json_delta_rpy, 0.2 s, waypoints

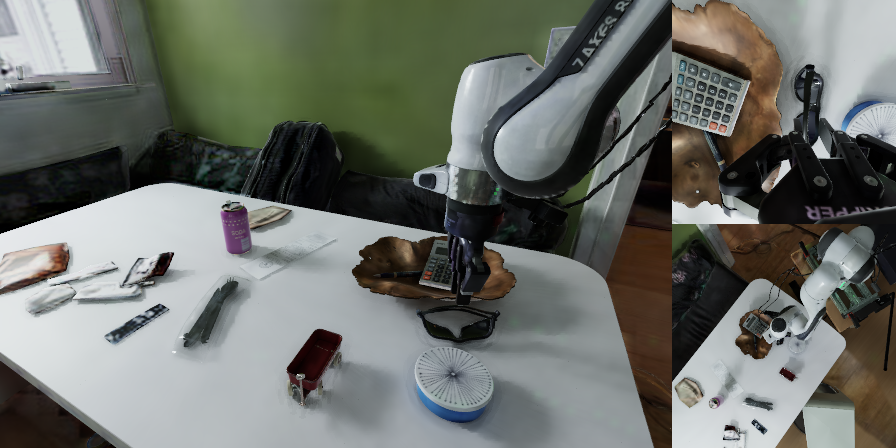R 487 125 84, 0 0 -100, -74 68 0, 26. Camera 253 569 431, 71 -57 -43, -64 -77 -3

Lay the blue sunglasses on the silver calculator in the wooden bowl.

{"arm": {"position": {"x": -2.0, "y": 0.1, "z": 0.0}, "rotation": {"roll": 0.1, "pitch": -0.1, "yaw": 0.2}}}
